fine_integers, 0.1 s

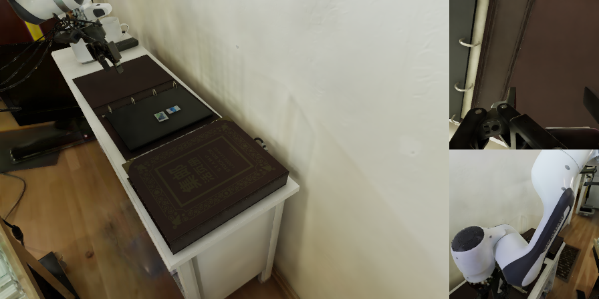R 565 340 79, 13 -22 -97, -13 96 -24, 76. Camera 182 -589 570, 50 52 -69, 70 -72 -3
56482,33964,7930,-2130,29989,-3571,7634

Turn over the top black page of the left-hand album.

55098,30301,8847,-2598,30916,-2653,7572
